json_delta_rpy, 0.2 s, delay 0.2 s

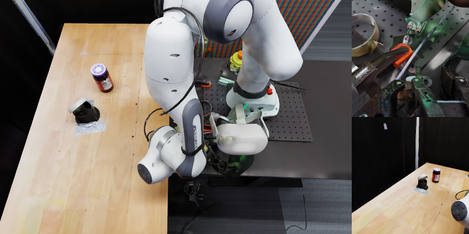R 143 197 18, -61 -57 -55, -69 73 1, 29. Camera 248 536 884, 3 -45 -89, -100 -8 0

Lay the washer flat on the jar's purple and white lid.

{"arm": {"position": {"x": -2.5, "y": -3.0, "z": -1.3}, "rotation": {"roll": -0.1, "pitch": -0.1, "yaw": 0.0}, "grip": 0.35}}
